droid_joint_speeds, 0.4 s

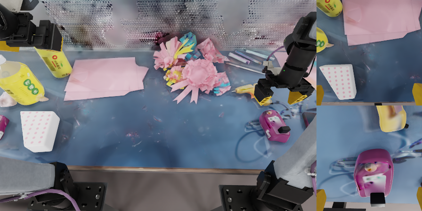R joints -18 110 85 -77 4 -22, 289 -376 90, -21 0 -98, 7 -100 -1, 93. L joints 12 78 98 -84 5 11, 278 312 309, 45 1 -89, 0 -100 -1, 93. Camera -77 3 562, 59 3 -81, 2 -100 -2

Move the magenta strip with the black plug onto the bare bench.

[-0.01, 0.00, 0.00, 0.00, -0.01, 0.00, 0.00, 0.00, 0.00, 0.00, 0.00, 0.00, 0.00, 0.00]
